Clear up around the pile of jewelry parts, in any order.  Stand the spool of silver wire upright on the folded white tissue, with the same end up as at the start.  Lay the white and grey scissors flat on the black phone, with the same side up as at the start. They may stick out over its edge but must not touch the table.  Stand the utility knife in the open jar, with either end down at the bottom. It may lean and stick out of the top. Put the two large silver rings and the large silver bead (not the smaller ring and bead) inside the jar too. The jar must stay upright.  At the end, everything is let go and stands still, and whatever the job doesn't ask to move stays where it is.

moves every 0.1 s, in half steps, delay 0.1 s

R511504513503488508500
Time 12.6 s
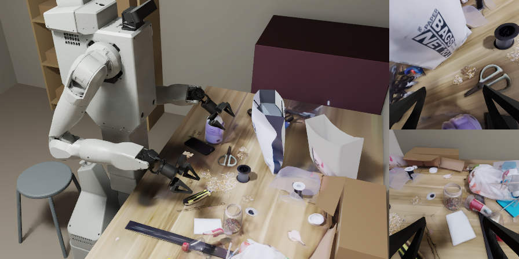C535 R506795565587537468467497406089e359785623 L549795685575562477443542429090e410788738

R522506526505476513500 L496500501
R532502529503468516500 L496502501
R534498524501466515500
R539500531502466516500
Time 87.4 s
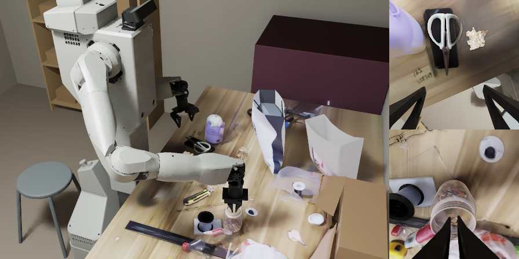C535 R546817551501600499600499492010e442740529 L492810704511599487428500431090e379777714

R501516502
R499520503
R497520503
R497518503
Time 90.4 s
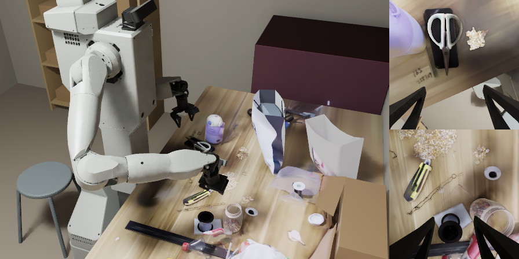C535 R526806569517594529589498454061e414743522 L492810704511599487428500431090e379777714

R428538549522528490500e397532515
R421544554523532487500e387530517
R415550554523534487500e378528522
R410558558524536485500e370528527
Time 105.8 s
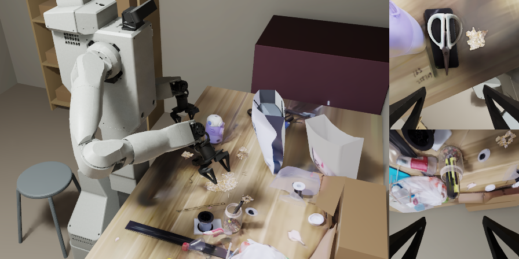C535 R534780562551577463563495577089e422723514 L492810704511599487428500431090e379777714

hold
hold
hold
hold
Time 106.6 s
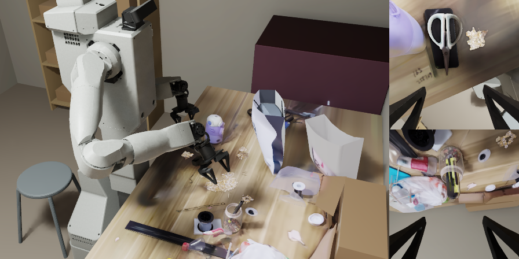C535 R533780562551577463563495577089e422724514 L492810704511599487428500431090e379777714

hold
hold
hold
hold
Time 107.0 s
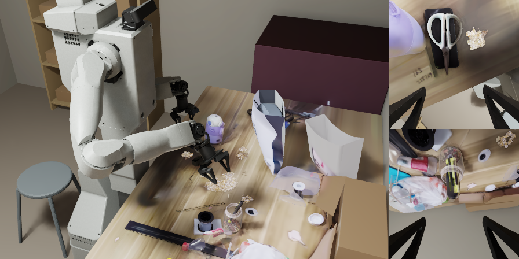C535 R533780562551577462563495577089e422724514 L492810704511599487428500431090e379777714

done
